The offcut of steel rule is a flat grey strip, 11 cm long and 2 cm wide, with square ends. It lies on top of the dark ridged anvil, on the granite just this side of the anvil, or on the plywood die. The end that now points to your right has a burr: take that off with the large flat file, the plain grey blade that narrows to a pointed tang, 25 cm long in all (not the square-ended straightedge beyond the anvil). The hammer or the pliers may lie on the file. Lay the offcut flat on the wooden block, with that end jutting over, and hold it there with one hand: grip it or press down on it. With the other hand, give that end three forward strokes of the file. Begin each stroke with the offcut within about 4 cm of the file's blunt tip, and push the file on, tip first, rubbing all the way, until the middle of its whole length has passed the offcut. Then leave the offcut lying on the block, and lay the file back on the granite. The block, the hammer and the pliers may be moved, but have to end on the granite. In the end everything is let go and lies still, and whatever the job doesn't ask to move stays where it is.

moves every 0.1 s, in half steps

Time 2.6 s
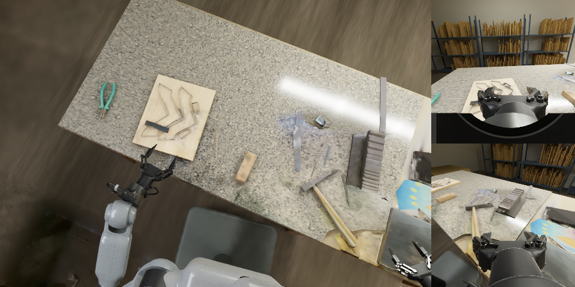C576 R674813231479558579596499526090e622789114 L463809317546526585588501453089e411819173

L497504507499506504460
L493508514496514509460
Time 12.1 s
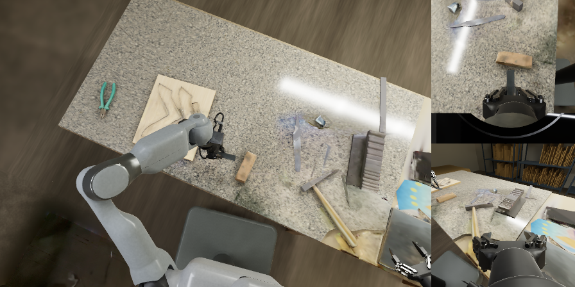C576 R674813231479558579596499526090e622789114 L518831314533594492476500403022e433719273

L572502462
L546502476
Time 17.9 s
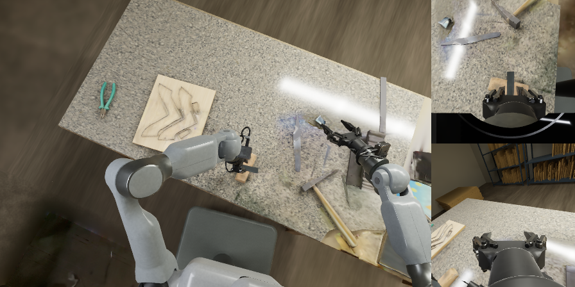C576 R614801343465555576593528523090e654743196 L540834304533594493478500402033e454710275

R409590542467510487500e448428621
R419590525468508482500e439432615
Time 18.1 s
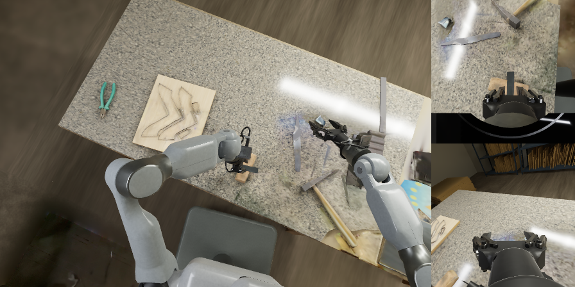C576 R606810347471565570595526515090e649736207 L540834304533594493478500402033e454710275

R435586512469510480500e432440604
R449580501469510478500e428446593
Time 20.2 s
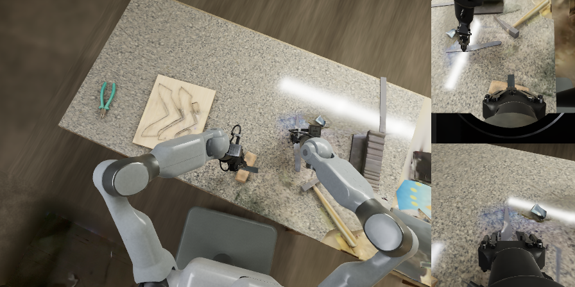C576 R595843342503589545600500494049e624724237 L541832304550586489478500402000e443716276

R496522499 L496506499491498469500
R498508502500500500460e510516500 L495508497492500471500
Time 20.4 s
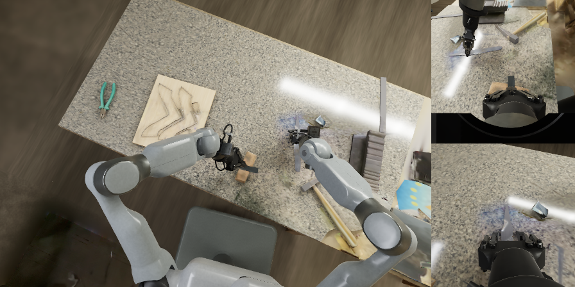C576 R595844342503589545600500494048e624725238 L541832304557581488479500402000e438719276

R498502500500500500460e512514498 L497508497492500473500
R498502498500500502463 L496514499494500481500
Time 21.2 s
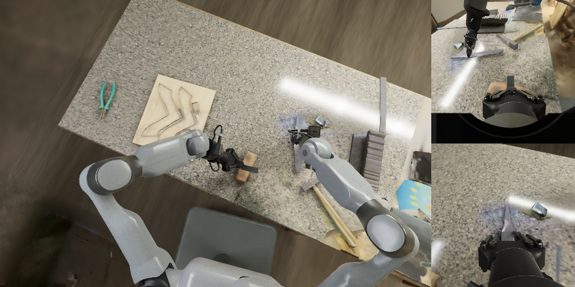C576 R595840341503590544600500495033e625724236 L541835303569570485479500402000e431727277

R483418508505502505490 L498506500
R485432505505502503490 L498504500
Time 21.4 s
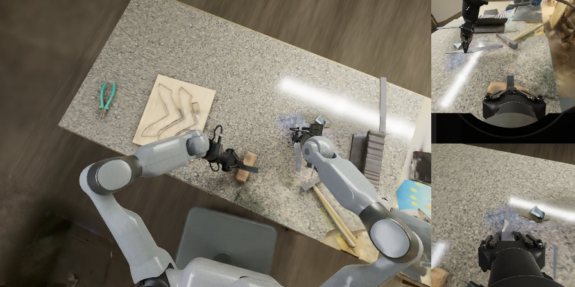C576 R593833341502589545600501494033e625722234 L540835303569570485479500402000e431727277

R463456500508506507490
R443476492511510512490
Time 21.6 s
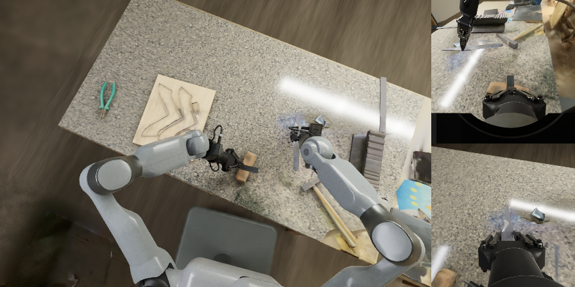C576 R591830341501588547600503491033e625720233 L540836303569570485479500402000e431727277

R428486487511508514490e521520493
R428488489511508512490e526532497
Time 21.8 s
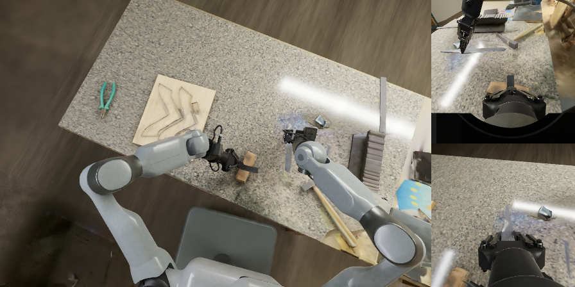C576 R583829340499586552599509488033e627722232 L540836303569570485479500402000e431727277

R426492489509510514490
R430496486509508514490
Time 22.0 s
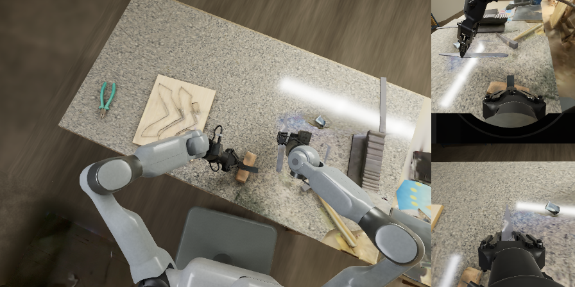C576 R576828339497584555598514484033e629725233 L540836303569570485479500402000e431727277

R455496491506504509490e519532502
R463496491504504507490e523542501
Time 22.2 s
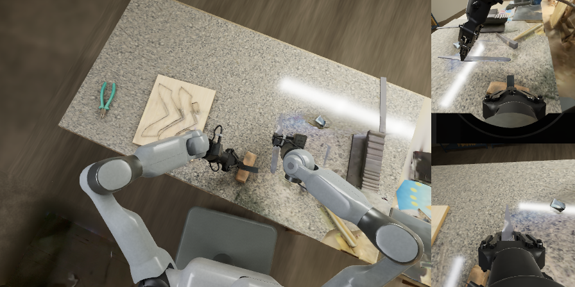C576 R572828338496583556597517483033e630727233 L540836303569571485479500402000e431727277

R464496495506506509490
R462496494506504509490
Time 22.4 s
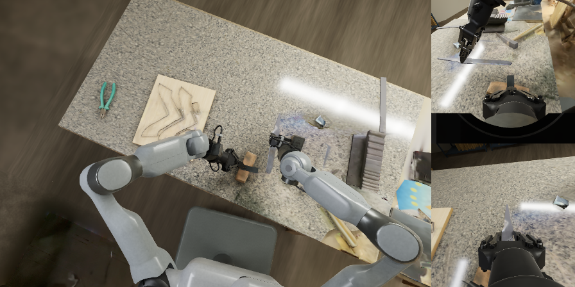C576 R568828337494581558596520481033e631730234 L540836303569571485479500402000e431727277

R470496494503502505490e511532504
R481496498e515538503
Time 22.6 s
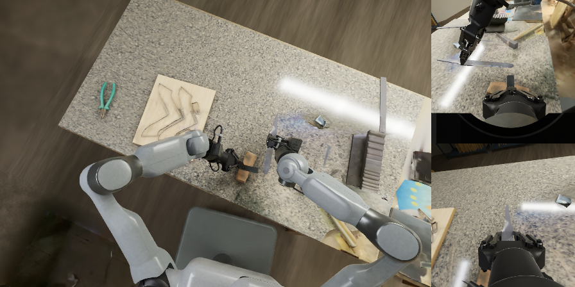C576 R566827337494581559596521481033e632733234 L540836303569571485479500402000e431727277

R482498500503502505490
R485496499503504505490
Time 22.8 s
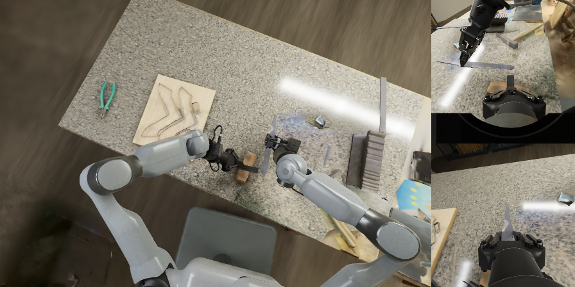C576 R564828337493580559595523480033e633735234 L540836303569571485479500402000e431727277

R485496499
R487494499e511534502
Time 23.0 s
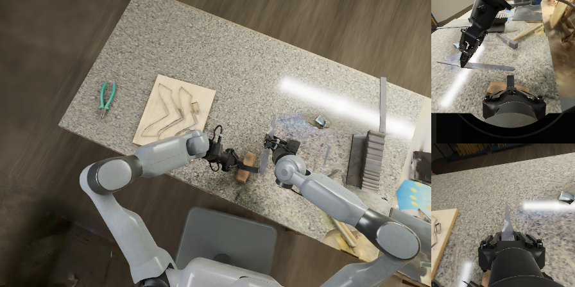C576 R563827336493580560595523480033e633736235 L540836303569571485479500402000e431727277

R485494499503502503490e513540501
R483498497503502505490
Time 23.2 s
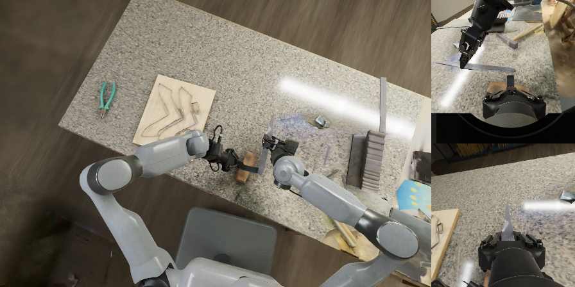C576 R562827336493579560595525479033e634740235 L540836303569571485479500402000e431727277

R489498498
R494496501
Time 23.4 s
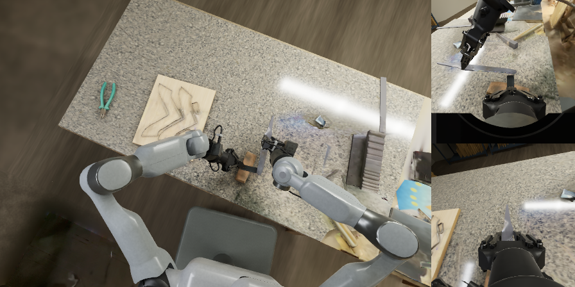C576 R561828336493579561594525479033e634741235 L540836303569571485479500402000e431727277

R497494503e504516499
R497494503e506516499
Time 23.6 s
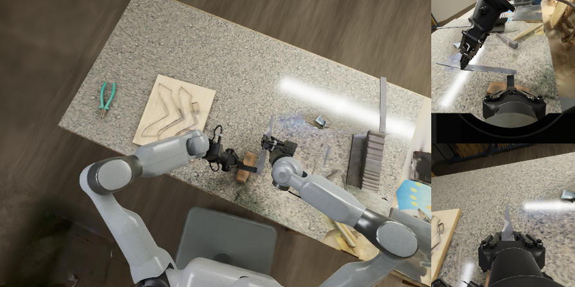C576 R561827336493579561595525479033e634742235 L540836303569571485479500402000e431727277

R498496502
hold
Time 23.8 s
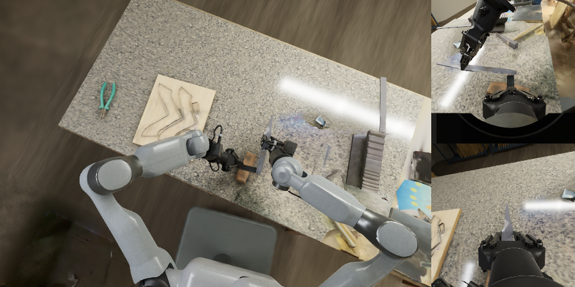C576 R560827336492579561594525479033e635742235 L540836303569571485479500402000e431727277

hold
hold
hold
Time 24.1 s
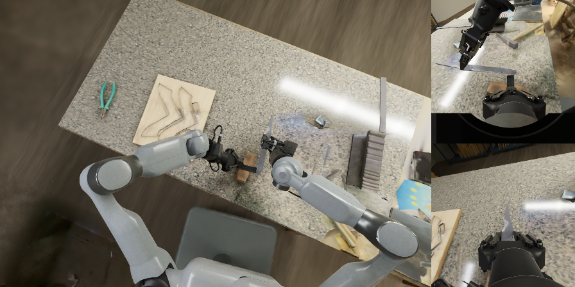C576 R560827336492579561594525479033e635742235 L540836303569571485479500402000e431727277

hold
hold
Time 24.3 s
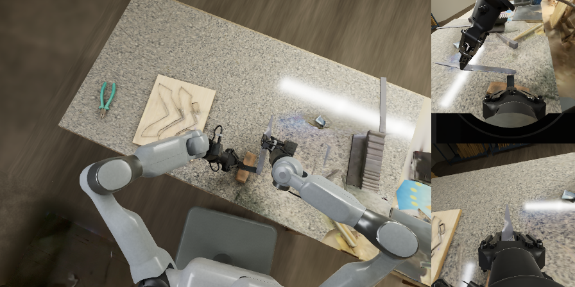C576 R560827336492579561594525479033e635742235 L540836303569571485479500402000e431727277

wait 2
R502506500 L500508500
R503510497500502502490 L498516500
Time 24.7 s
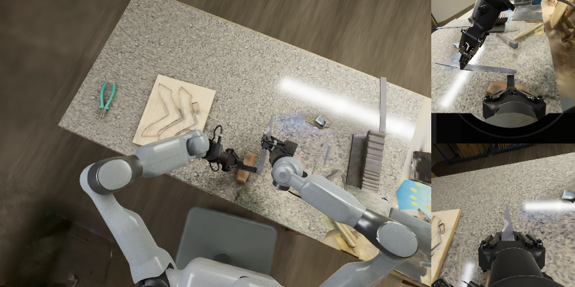C576 R561827336492579561594525479033e635743235 L540837303569570485479500402000e431728277

R501516496 L498518500
R499518494e506528501 L498514500
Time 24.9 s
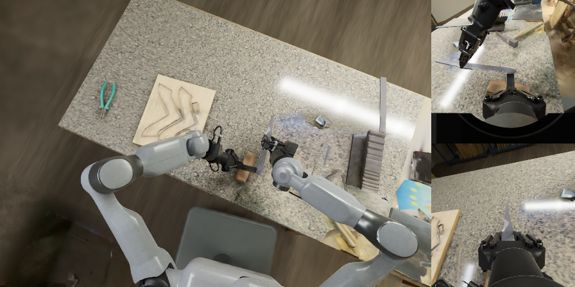C576 R561828336493578562594526478033e635744235 L540838303570570485479500402000e431729278

R494524489e507534503 L500508500
R490530482 L498508498
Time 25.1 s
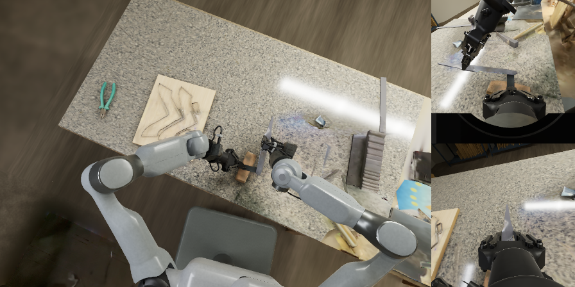C576 R561830335493578562594526478033e636747235 L541838304570570485479501402000e431729278

R487526468 L498508498
R485520456 L498508498
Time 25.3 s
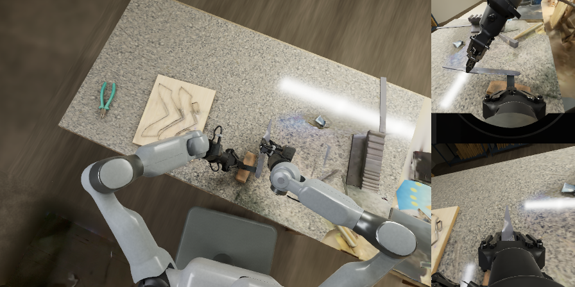C576 R560832332492578562594526478033e637748235 L541838304570570485479501402000e431729278

R483518448 L497508497
R485516448e510518492 L495508497
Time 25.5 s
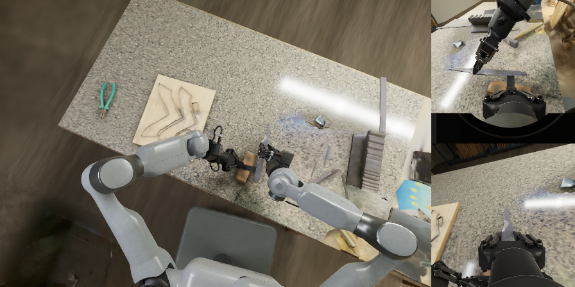C576 R558833328493578562594526478033e637749234 L541838304570570485479501402000e431729278

R487514448e510520492 L495508497
R484514446 L495508497
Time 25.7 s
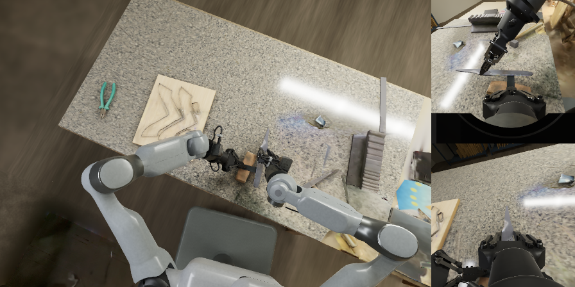C576 R557835323493578562594526478033e639751233 L541838304570570485479501402000e431729278

R483510446 L495508497
R483510446 L495506497
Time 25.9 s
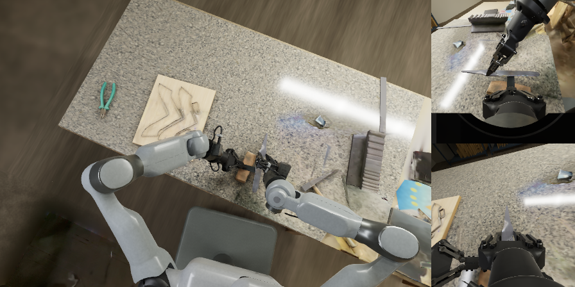C576 R556835318493578562594526478033e639751232 L541838304570570485479501402000e431729278

R485510448 L495506497
R486510446 L495506497
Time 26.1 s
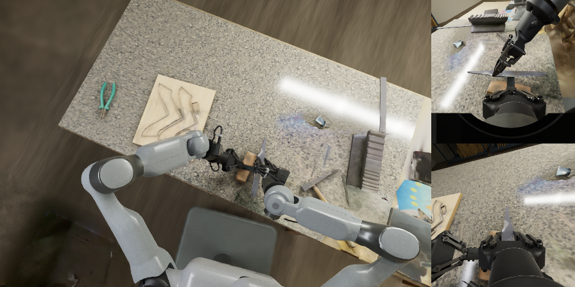C576 R554835313493578562594526478033e640751231 L541838304570570485479501402000e431729278

R487510450 L495506497
R488508453 L495506497
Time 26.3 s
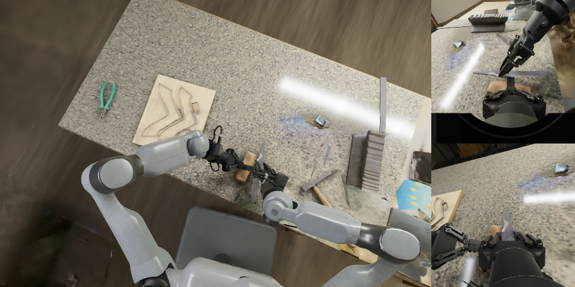C576 R553836309492578562594526478033e640751231 L541838304570570485479501402000e431729278

R490508461 L495506497
R493508465 L495506497
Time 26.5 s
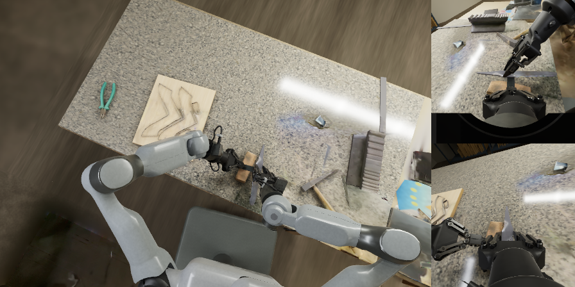C576 R552836306492578562594526478033e640751231 L541838304570570485479501402000e431729278

R503494503502500498490 L495508497
R513480540503502497490 L495506497
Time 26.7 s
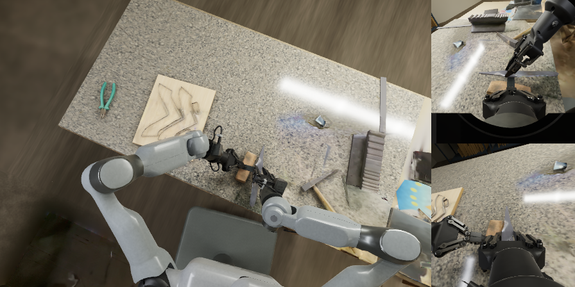C576 R552836305493578562594526479033e640751231 L541838304570570485479501402000e431729278

R517470562506502499490 L495506497
R515470568508502500490 L495506497
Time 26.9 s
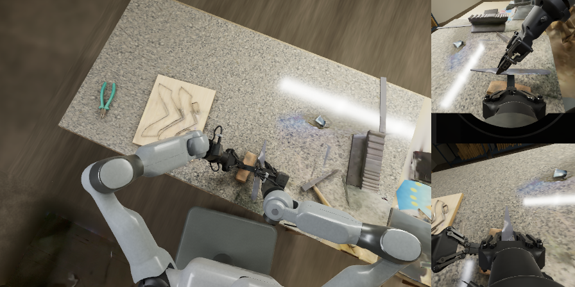C576 R555833313494577564594526478033e640750231 L541838304570570485479501402000e431729278

R517480570508504498490 L495506497
R517486570508502498490 L495506497
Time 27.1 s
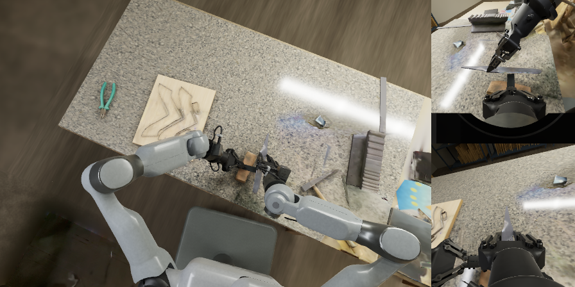C576 R557831320495575566594526478033e639750232 L541838304570570485479501402000e431729278

R511490553508500498490 L495506497
R511492543 L495506497
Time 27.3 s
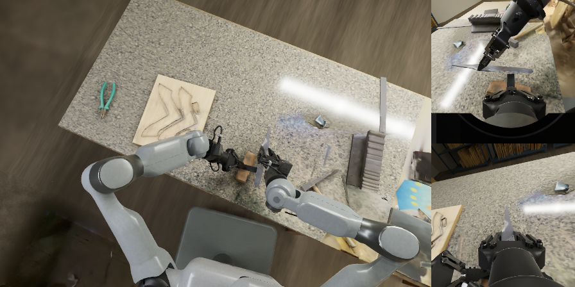C576 R558830325496573568594526478033e639750232 L541838304570570485479501402000e431729278

R507494535502502500490 L495506497
R509494535 L495506497
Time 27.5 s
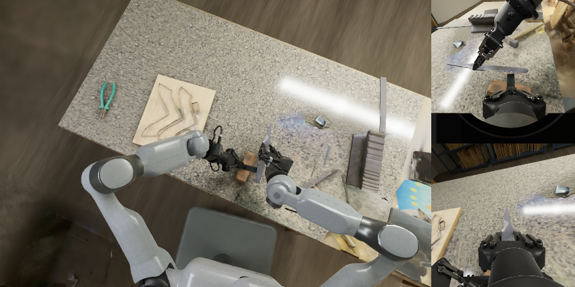C576 R559829328496573568594526478033e638750233 L541838304570570485479501402000e431729278

R504494528 L495506497
R503494522502500500490 L495506497
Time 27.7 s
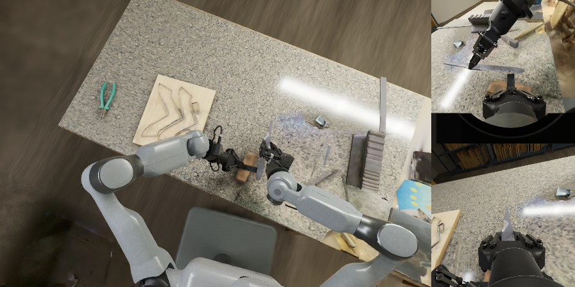C576 R560829331497573568594526477033e638749234 L541838304570570485479501402000e431729278

R500496518 L495506497
R499496515 L495506497
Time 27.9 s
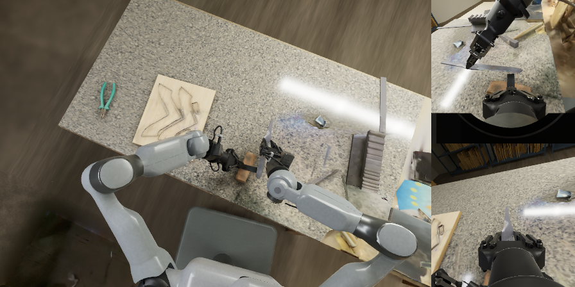C576 R561828333497573569594525478033e637749234 L541838304570570485479501402000e431729278

R501496514 L495506497
R501496512 L495506497
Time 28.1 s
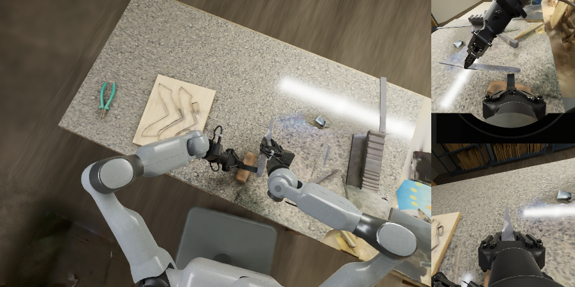C576 R561828334497573569594525478033e637749234 L541838304570570485479501402000e431729278

R499496513 L495506497
R499496513 L495506497
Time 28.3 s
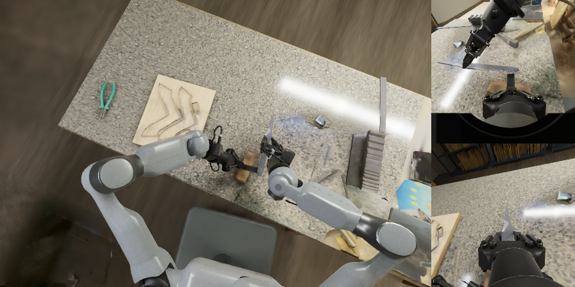C576 R561828335497573569594525478033e637749234 L541838304570570485479501402000e431729278

R498498509 L495506497
R497498505 L495506497
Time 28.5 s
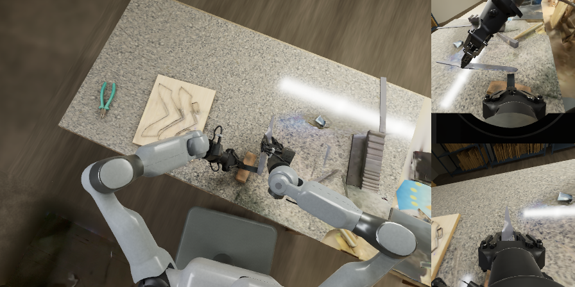C576 R562828336497572569594525477033e637749235 L541838304570570485479501402000e431729278

R496498501 L495506497
R496498501 L495506497
R496500501 L495506497
L495506497
